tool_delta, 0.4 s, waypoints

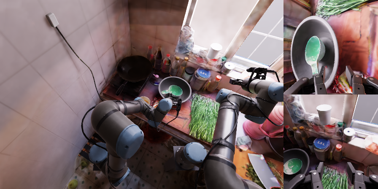R 591 668 538, 9 66 75, 99 -1 -11, 53. L 234 953 549, 32 79 52, -15 59 -80, 49. Camera 1809, 1 84 54, 100 -1 0

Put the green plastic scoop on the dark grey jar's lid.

R500500500500500500499 L409481370483502466499
